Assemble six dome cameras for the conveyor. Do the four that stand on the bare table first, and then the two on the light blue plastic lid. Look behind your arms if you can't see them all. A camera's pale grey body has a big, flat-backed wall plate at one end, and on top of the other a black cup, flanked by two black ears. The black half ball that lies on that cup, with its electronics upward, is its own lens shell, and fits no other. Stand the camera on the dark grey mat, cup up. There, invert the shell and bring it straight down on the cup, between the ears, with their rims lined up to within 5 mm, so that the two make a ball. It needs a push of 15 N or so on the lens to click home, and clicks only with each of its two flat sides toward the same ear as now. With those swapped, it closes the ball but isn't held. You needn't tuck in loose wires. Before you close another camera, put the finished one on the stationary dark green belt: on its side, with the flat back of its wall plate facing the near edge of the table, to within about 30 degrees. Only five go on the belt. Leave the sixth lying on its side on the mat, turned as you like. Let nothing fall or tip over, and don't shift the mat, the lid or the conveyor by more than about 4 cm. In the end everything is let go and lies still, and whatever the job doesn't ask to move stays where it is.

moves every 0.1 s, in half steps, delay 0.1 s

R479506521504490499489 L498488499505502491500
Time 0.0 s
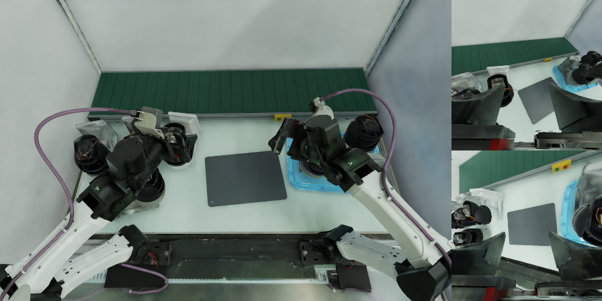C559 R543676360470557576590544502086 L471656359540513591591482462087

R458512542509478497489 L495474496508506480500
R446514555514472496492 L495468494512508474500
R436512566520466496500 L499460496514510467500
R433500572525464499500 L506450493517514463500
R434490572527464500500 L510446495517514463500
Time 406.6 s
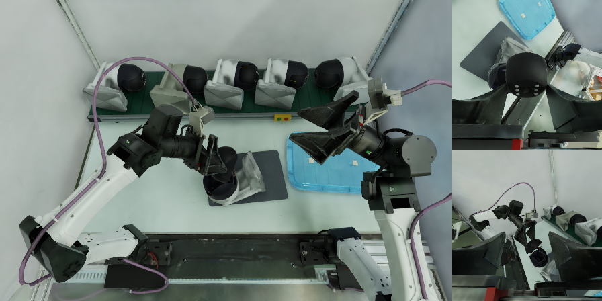C559 R539618337413474542535529589086 L496673343577559525557455431073

R501508511494502500500 L488522505517520553490
R500504506 L488522505516520553490
R501502504 L488522507516518553490
L488524507516518553490
L487522509516518553490
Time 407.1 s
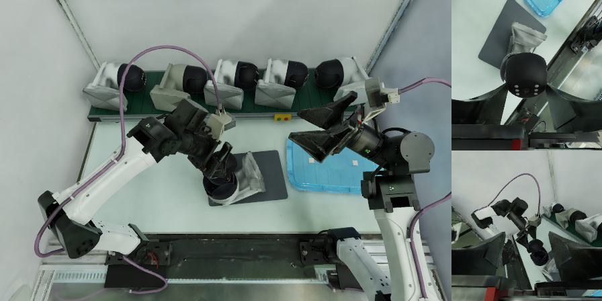C559 R539619338413476544535532588086 L495679344556580521558480421073

L487520509516518551490
L486516511515516546490
L487512509513512539490
L488508507512510537490
L488508507512510537490
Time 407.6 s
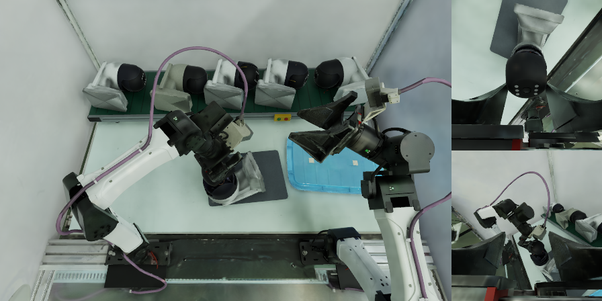C559 R539619338413476544535532588086 L493684345533592522552502414073

L491506508511510534490
L492504506510508524490
L493498504506504514490
L493494502505500506490
L498492499
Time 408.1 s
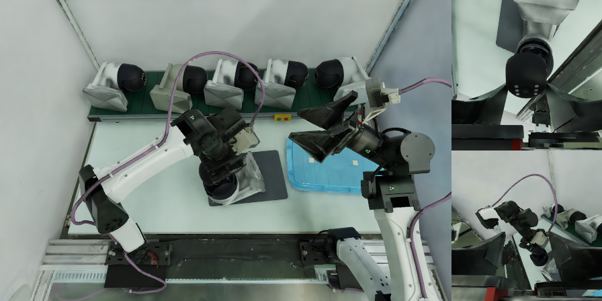C559 R539619338413475544535532588086 L492686346519595523546513412073

L502490501
L502490501
L504492499
L504496499
hold
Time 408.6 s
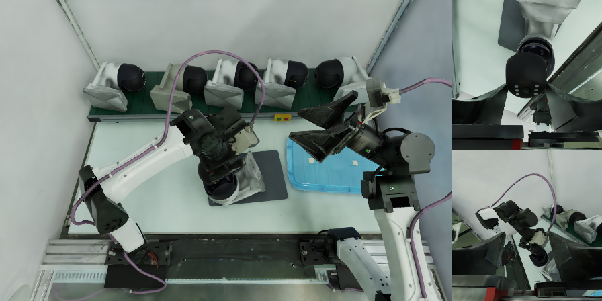C559 R539618338414475544536531588086 L492685346518595525545514412073

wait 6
L502510499500502500490
L505520497
L506528495501504498490
L507534496
L507530496501506496490
L508512500504504495490
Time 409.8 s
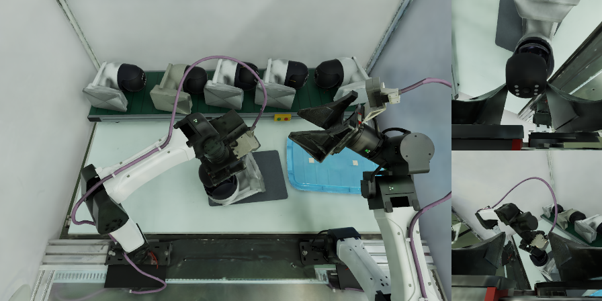C559 R539619339414475544536532588086 L492689345517596524544514411073

L506504500504504493490
L504498499504504493490
L502498499504504495490
L503498490502504494490
L505496485500504494490
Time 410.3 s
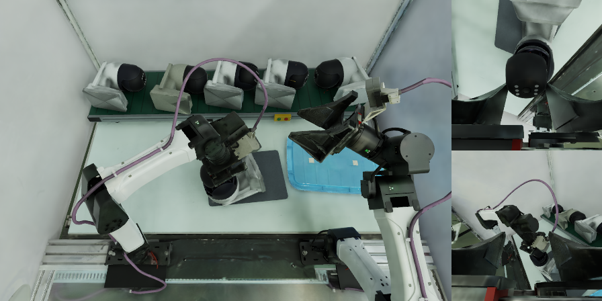C559 R539619339414475544536532588086 L493690346518595524544514411073

L508496481499504496490
L508496481
L505498485
L502496488
L500498494
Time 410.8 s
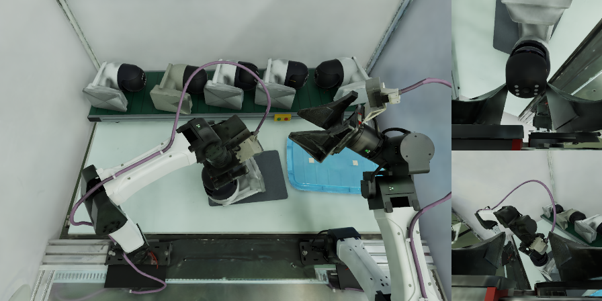C559 R539619338414475544536532588086 L494690344519595524542514410073

L498498493
L498498493
L498498493
L498498493
L500498494
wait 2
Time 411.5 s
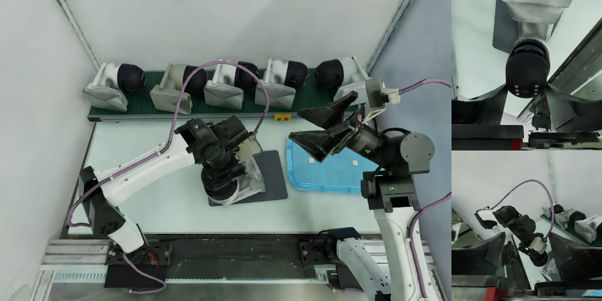C559 R539619338414475544536532588086 L494689343520595525543514411073

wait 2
L502506501497500497490
L502510501
L501512502491502495490
L500510506489502495490
L500506508486504492490
L499506510484504491490
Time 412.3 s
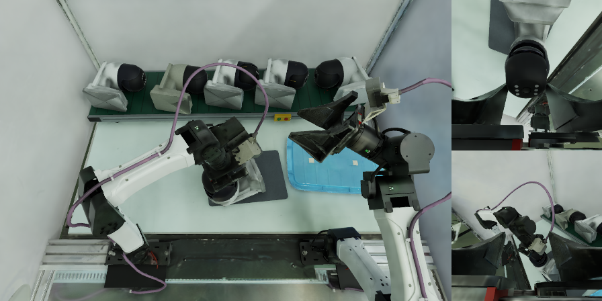C559 R539619338414475544536532588086 L494691342521595521543510410073

L498510512483506493490
L500514513483508493490
L501518511485508495490
L501524511485508495490
L501526511486508498490
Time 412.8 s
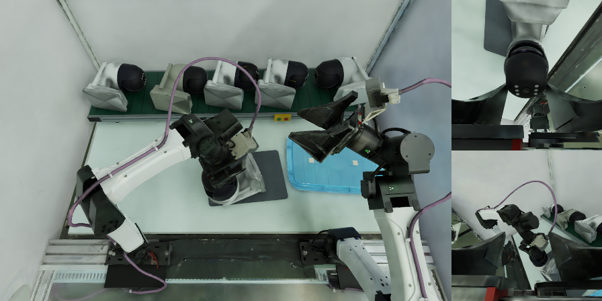C559 R539619338414475544536532588086 L493691343527595514543501410073

L502524509487508500490
L502522507491506502490
L502518507493506502490
L502516507495504503490
L502516507495504503490
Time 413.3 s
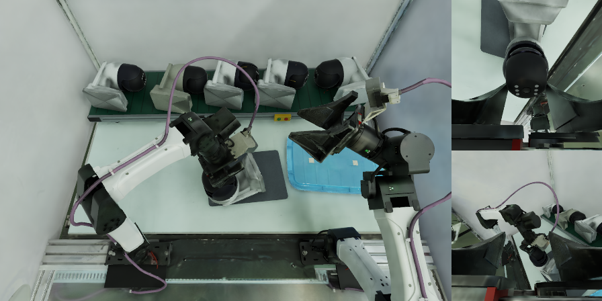C559 R539619338414475544536532588086 L494692343528595510542497409073

L500514506495504503490
L500508506
hold
hold
L500496500
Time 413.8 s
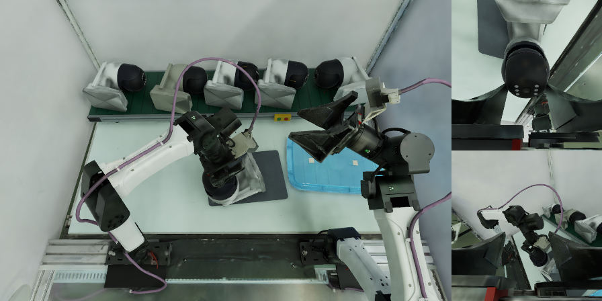C559 R539619338414475544536532588086 L494695344527596507540495408073

L500496500
L500496500
L500496500
L500496500
L500496500
L500496500
hold
L500496500
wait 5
L499498498500500500514
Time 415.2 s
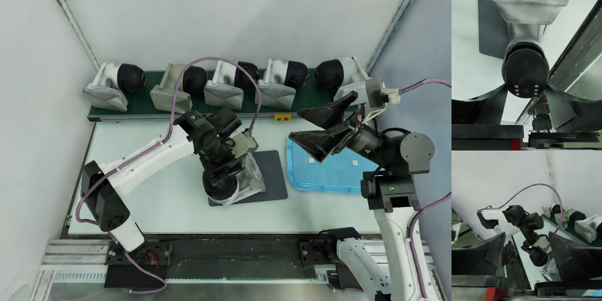C559 R539619338414475544536532588086 L494694344528596507540496408073

L499500498500500500514
L499500498500500500514
L499500498
hold
hold
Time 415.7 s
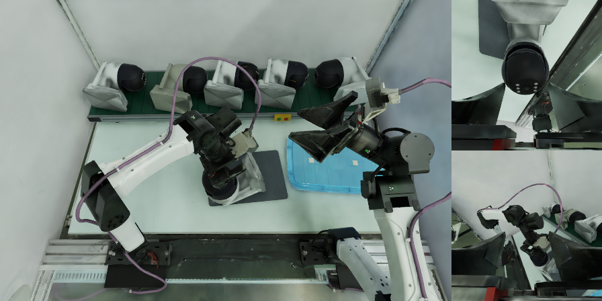C559 R539619338414475544536532588086 L494694344528596507540496408086

hold
L491474502
L485446502
L487448502
L487470502
L485500495496500505460
L487510496496500507460
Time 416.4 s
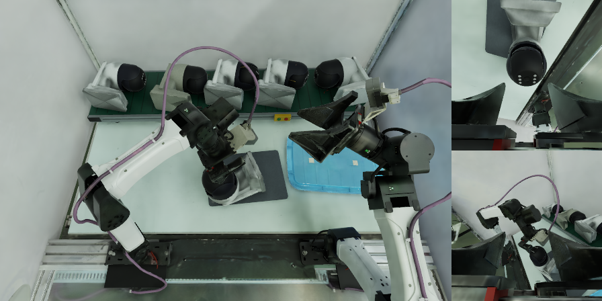C559 R539619338414475544536532588086 L493686345530595509540496409081

L492508500497502503460
L494508500499500504460
L496508501499500504460
L496508501499500502471
L498508501499500502494
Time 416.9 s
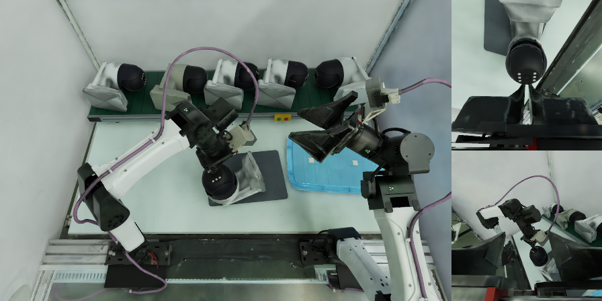C559 R539619338414475544536532588086 L492687344529595508540496409003

L498508501
L499504502
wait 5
L499506502
L498512501
L498514499
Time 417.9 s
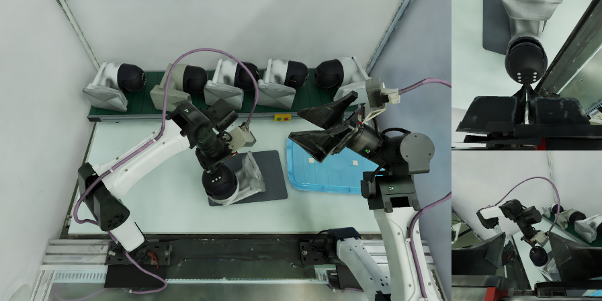C559 R539619338414475544536532588086 L492688344527596507540495409000

L498510501
L499506502
L499504502504500495500
L501502502506500495500
L503502503506502495500
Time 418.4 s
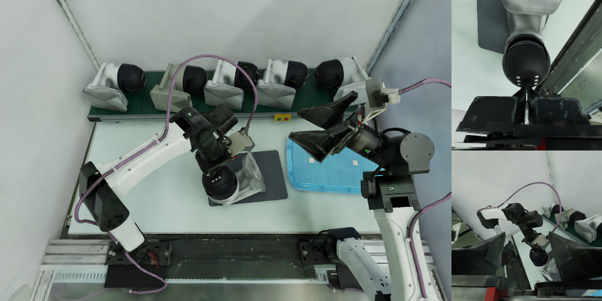C559 R539619338414475544536532588086 L491693344525597505541495409000

L505500504506502495500
L504502501506502495500
L504504501504500495500
L504508501
L506512502
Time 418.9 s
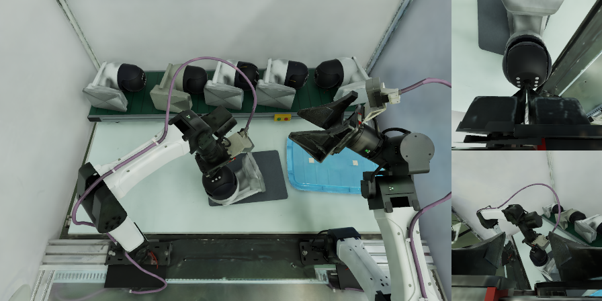C559 R539619338414475544536532588086 L490694344527596507540495409000

L506518502
L506522500
L506528500
L506532500
L506532500
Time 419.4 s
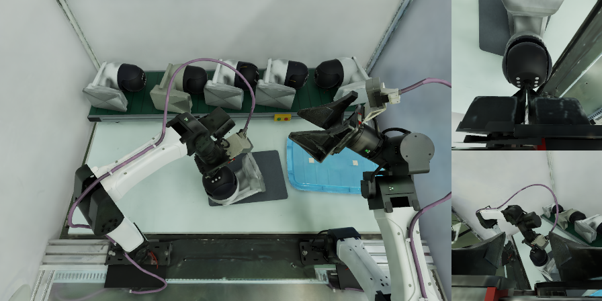C559 R539619338414475544536532588086 L490695344528595508540496408000

L506536500
L506542500
L508546500
L508544500496500505500
L508544500494500507500
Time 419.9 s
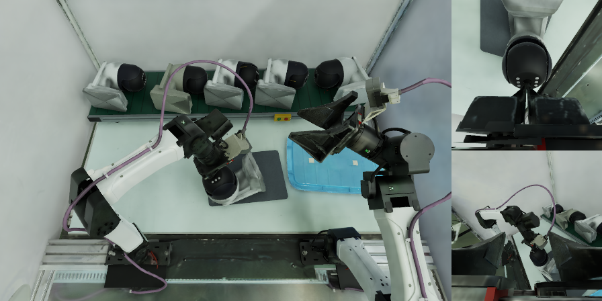C559 R539619338414475544536532588086 L490695344531595510540497408000

L500500500500500500500
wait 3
L514476508496492501540
L526450518494482500540
L546454535488466498540
L558472543484454499539
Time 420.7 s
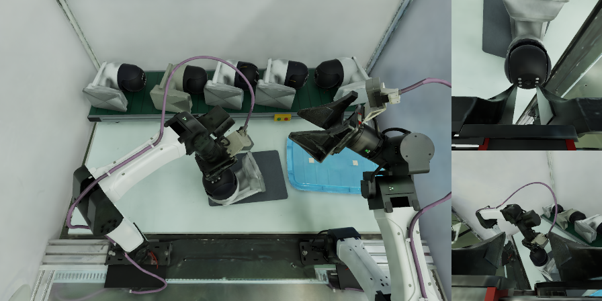C559 R539619338414475544536532588086 L493691346531594511542497409039

L557500540479444502535
L557512538476440503523
L555508533477438501500
L552500530479436502500
L544496521479436502500
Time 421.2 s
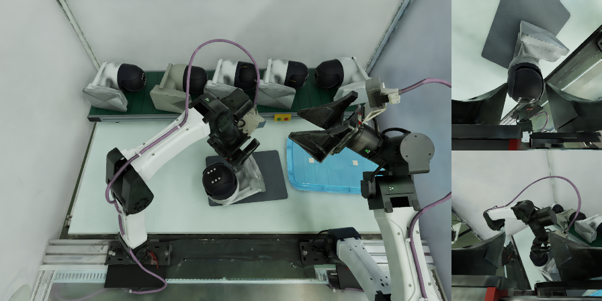C559 R539619338414475544536532588086 L505691354529595509565487425075

L538496513478436504500
L530500505475436505500
L525498501475436505500
L522500496475436505500
L521500494475436505500
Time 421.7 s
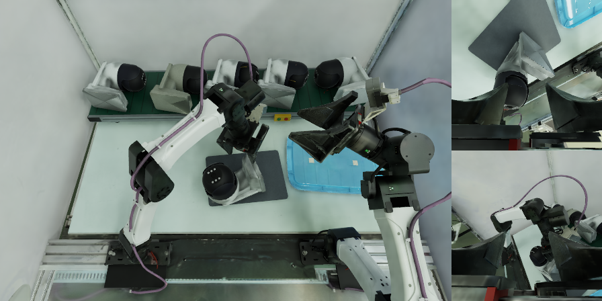C559 R539619338414475544536532588086 L514691358526596507586480452075

L517500491475436505500
L517502491478436504500
L514504488476436503500
L515504486476436503500
L517504486477436501500
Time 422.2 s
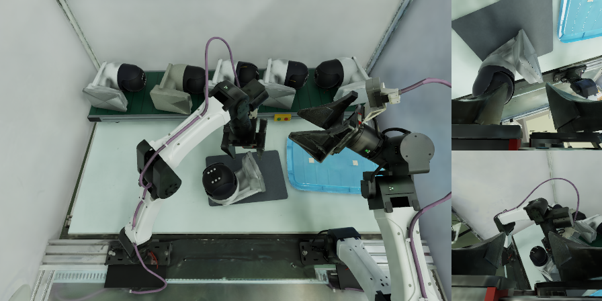C559 R539619338414475544536532588086 L517691357523597504596478486075

L519508487477436501500
L519508487477436501500
L519510485477436501500
L516506488481452501500
L513502491487468500500
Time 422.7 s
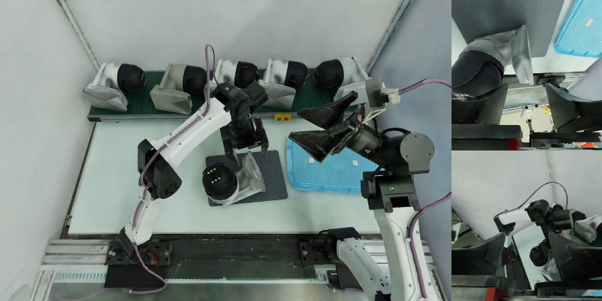C559 R539619338414475544536532588086 L519693356521598501595479521075

L510494495494482498500
L508496494496488499500
L506496493496492499500
L506496493498494499500
L506496495
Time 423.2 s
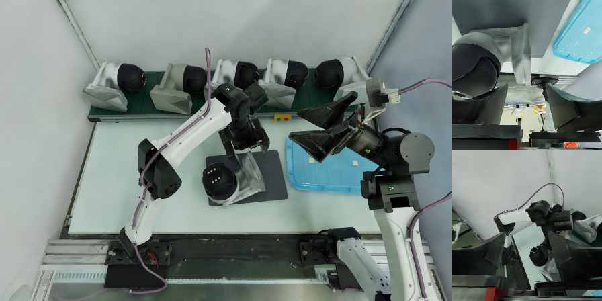C559 R539619338414475544536532588086 L520693356521598500593480531075

L503496497
hold
hold
hold
hold
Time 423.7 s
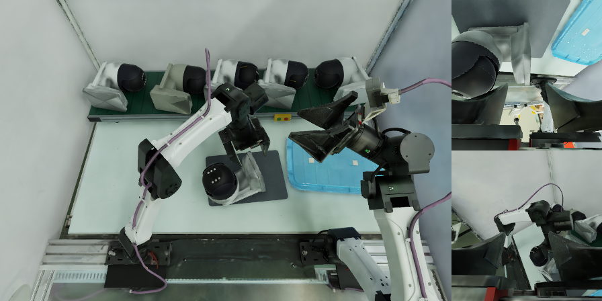C559 R539619338414475544536532588086 L520693356521598500592480534075

hold
hold
hold
hold
hold
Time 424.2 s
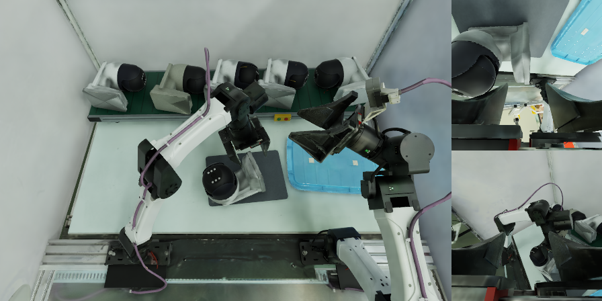C559 R539619338414475544536532588086 L520693356521598500592480534075

hold
L497522495496502507491
L496542493490502512491
L498568491490502512492
L503590490493502510500
L507602490496502507500
